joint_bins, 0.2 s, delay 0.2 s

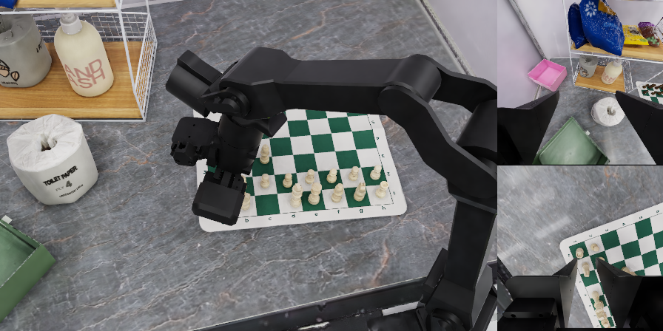R joints 43 104 74 -50 -3 -20, 262 -50 64, 8 16 -98, 89 -45 0, 28. L joints 0 70 74 -44 0 0, 354 306 293, 77 0 -64, 0 -100 0, 86. Camera -125 3 712, 53 -12 -84, -21 -98 1

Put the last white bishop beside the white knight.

113 130 133 124 125 113 83 128 128 128 128 128 128 255
